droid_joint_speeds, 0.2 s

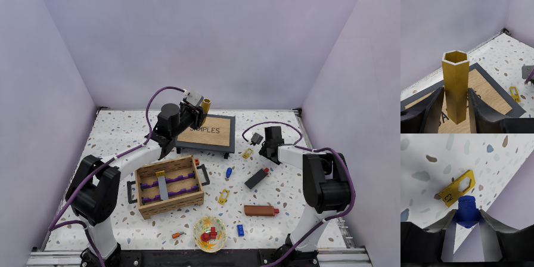R joints 4 107 60 -9 23 -56, 419 -373 47, 53 -36 -77, 59 -49 64, 30. L joints -31 106 76 27 9 5, 485 -7 264, 77 -63 -6, -63 -77 -7, 30. Camera -110 21 871, 62 -2 -78, -2 -100 2

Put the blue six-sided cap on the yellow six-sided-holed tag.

[-0.03, 0.28, 0.69, -1.05, -0.03, -0.83, 1.00, 0.00, 0.00, 0.00, 0.00, 0.00, 0.00, 1.00]
